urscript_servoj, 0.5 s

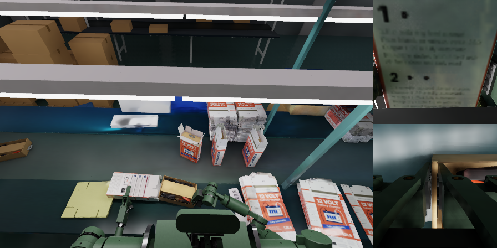R joints 129 -104 27 75 34 -90 76, 345 -11 36, 4 26 -97, 12 96 26, 5. L joints -59 -117 64 -88 51 -51 61, 413 438 106, 100 -3 3, 3 3 -100, 69. Camera -75 57 1292, 69 0 -72, 1 -100 1
servoj([2.2575, -1.8162, 0.4637, 1.3116, 0.5854, -1.5637, 1.3283]) # right
rq_move(241) # right
servoj([-1.0365, -2.0411, 1.1152, -1.5342, 0.8959, -0.8950, 1.0716]) # left
rq_move(50) # left

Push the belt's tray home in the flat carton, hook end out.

servoj([2.2575, -1.8162, 0.4639, 1.3117, 0.5853, -1.5636, 1.3298]) # right
rq_move(255) # right
servoj([-1.0091, -2.0745, 1.1946, -1.5956, 0.8969, -0.8266, 1.1023]) # left
rq_move(85) # left
